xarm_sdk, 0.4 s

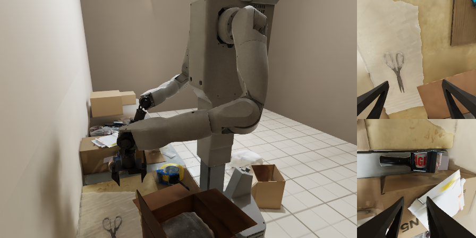R 461 -162 215, 40 10 -91, 92 -8 40, 39. L 548 251 192, -3 -10 -100, -98 17 1, 90. Base. Camera 638 1027 745, -34 -87 -34, -93 37 0
right.set_servo_cartesian([460.5, -161.9, 215.5, 156.5, -7.2, 88.3])
right.set_gripper_position(368)
left.set_servo_cartesian([548.3, 251.2, 192.2, 179.5, -5.7, -99.9])
left.set_gripper_position(849)
base.move(0.0, 0.0, 0.0)

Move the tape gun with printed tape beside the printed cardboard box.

right.set_servo_cartesian([505.2, -138.2, 200.1, 165.7, -9.4, 87.6])
right.set_gripper_position(378)
left.set_servo_cartesian([548.2, 251.1, 192.1, 179.4, -5.7, -99.9])
left.set_gripper_position(847)
base.move(-0.1, -0.1, 0.0)
